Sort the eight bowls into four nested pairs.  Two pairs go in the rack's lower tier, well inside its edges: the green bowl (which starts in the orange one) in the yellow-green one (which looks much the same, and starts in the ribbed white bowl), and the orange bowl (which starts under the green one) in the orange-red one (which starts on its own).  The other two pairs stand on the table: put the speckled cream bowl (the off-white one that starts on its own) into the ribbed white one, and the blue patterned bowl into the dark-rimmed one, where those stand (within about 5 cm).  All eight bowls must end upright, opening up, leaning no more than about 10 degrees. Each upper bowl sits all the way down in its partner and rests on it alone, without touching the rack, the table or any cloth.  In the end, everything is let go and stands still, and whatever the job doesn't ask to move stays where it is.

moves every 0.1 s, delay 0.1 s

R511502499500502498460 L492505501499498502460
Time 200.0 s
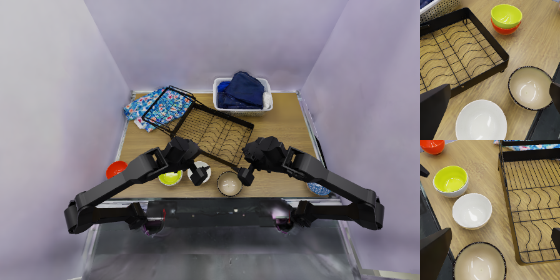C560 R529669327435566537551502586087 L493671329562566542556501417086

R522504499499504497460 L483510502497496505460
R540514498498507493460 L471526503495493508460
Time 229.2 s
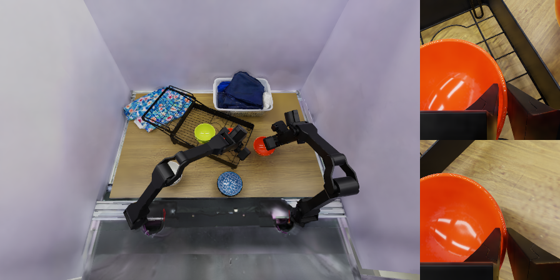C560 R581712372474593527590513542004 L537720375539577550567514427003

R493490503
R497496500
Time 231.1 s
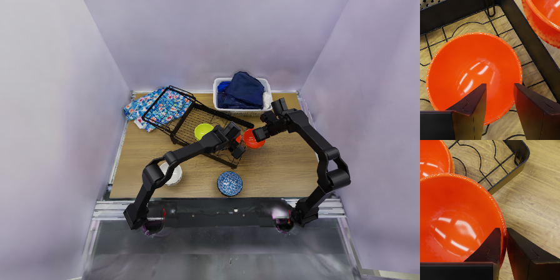C560 R562700378472593525588514546004 L523708372538578550569512429023

R439490516 L443472491496495499500
R440495515499500501497 L442473491496495499500
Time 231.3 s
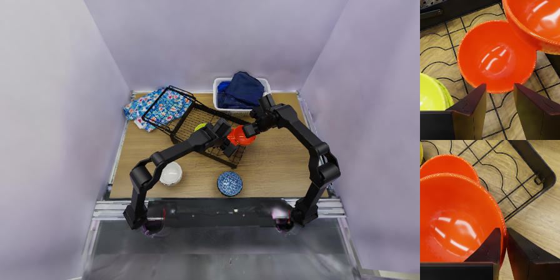C560 R552698380471593525587515547004 L514703371538579549571510430023

R455501512 L441475490496494500500
R469505508499501501497 L440476490496493499500
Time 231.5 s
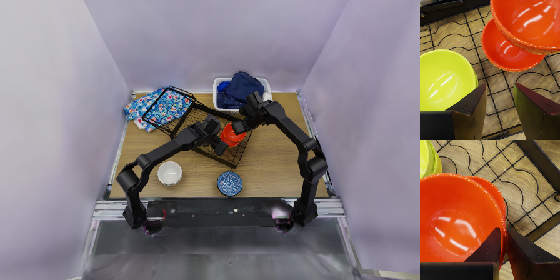C560 R538698383471593524587515546004 L500696369536580548575507434023

R486504504 L442479490496493499500
R495501501 L443482491496492499500
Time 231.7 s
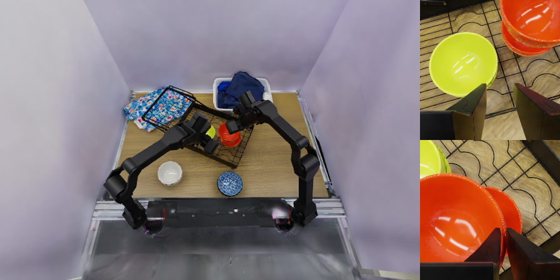C560 R536699384471593523587516546004 L491692367534581548577505437023

L457489493497494499500
L470495495498495499500
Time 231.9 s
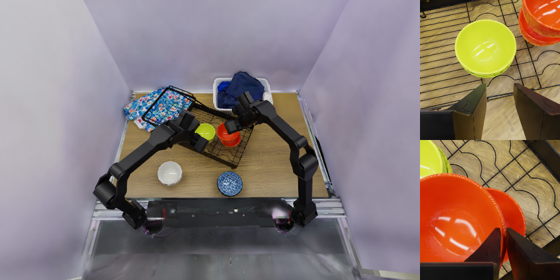C560 R535699384471593523588516545004 L478688365532582548582503442023

L487499497
L495500499
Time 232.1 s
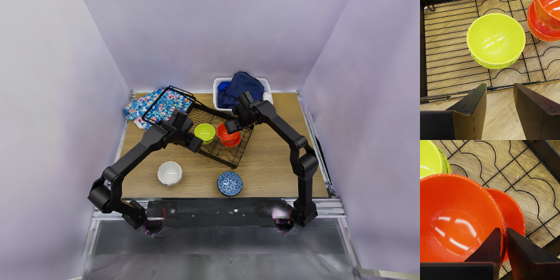C560 R535699384471593523588516545004 L475687364531582549583502444023

hold
hold
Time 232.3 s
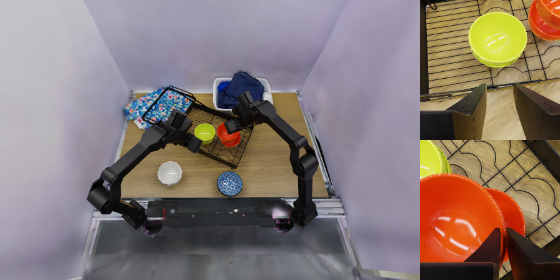C560 R535699384471593523588516545004 L475687364531582549582502443023

hold
R505504503
R509508505
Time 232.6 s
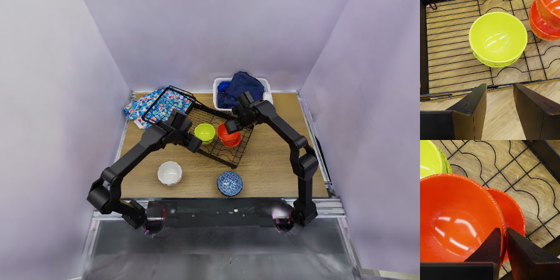C560 R535699385471593524588516545004 L475687364531582549582502443023

R512518507
R513525508
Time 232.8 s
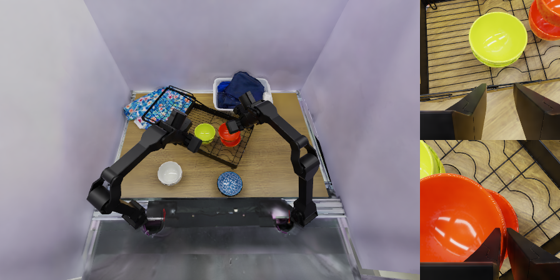C560 R538702386471593524588516545004 L475687364531582549582502443023

R508524505
R503522501
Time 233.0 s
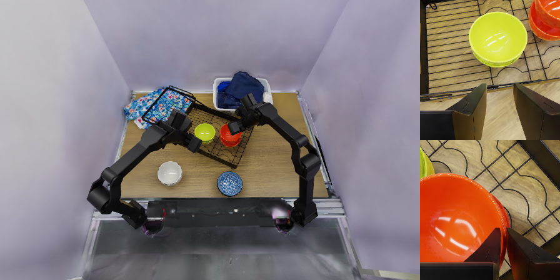C560 R541708388471593524588516545004 L475687364531582549582502443023

R499516499
R500512499
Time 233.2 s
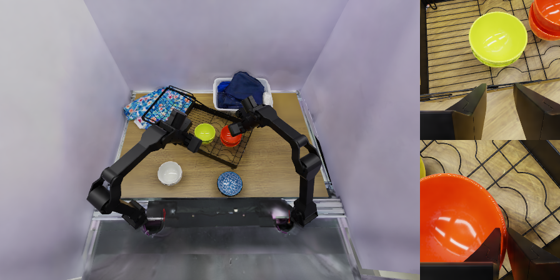C560 R540711387471593524588516546004 L475687364531582548582502443023

R500506500
R500502499
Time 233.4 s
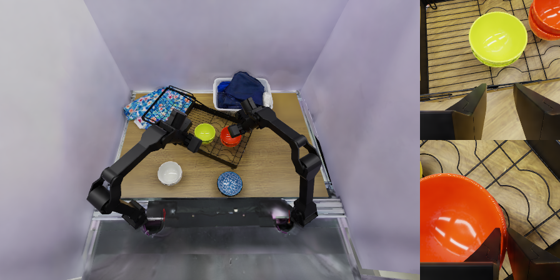C560 R540712387471593524588516546004 L475687364531582548582502443023

hold
hold
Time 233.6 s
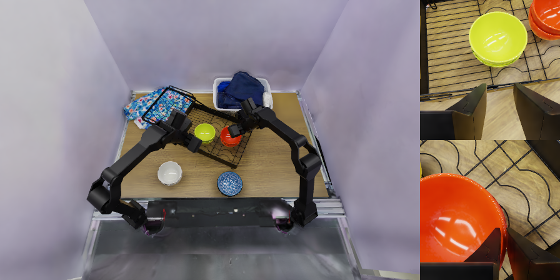C560 R540712387471593524588516546004 L475687364531582548582502443023

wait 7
R500501500500501500521
R499501500500500500521
R499500500500500500518
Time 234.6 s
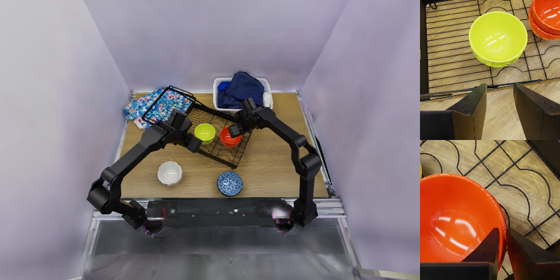C560 R540712387471593524588516545027 L475687364531582548582502443023

R500500500
hold
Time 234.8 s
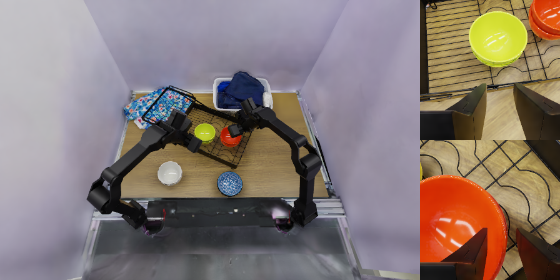C560 R540712387471593524588516545024 L475687364531582548582502443023

hold
hold
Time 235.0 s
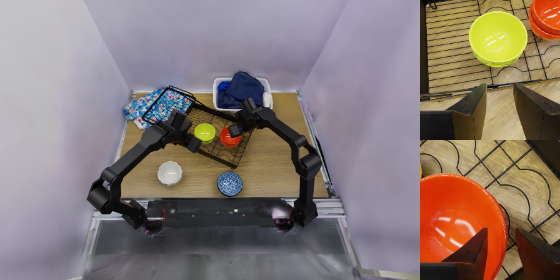C560 R540713387471593524588516545024 L475687364531582548582502443023

R502491498
R504483497
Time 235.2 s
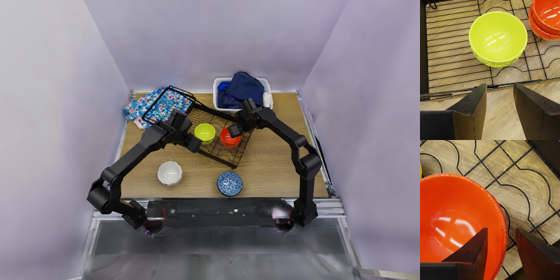C560 R540712387471593524588516545024 L475687364531582548582502443023

R515471489505501500500
R525465480508501499500
